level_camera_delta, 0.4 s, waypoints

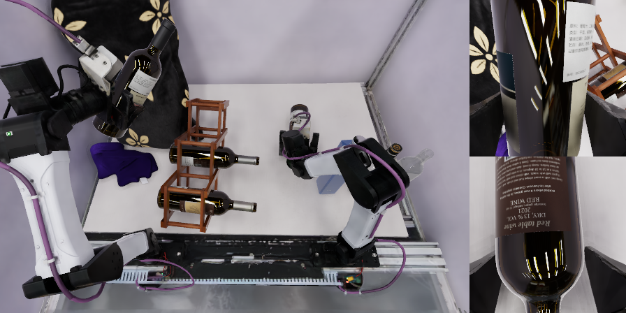R 225 828 512, 27 50 83, 96 -15 -22, 84. L -266 427 408, 48 36 80, 76 27 -59, 75. Camera 853, -3 87 49, 100 3 0

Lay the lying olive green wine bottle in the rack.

R493498506500495501501 L500500500500500500459
